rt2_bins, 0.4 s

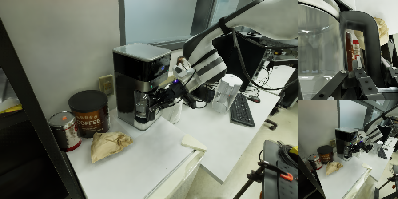R 693 86 286, 48 68 -56, -77 63 9, 30. Camera 419 514 658, 46 -69 -55, -80 -59 7

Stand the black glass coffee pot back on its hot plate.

0 128 128 128 128 128 128 169
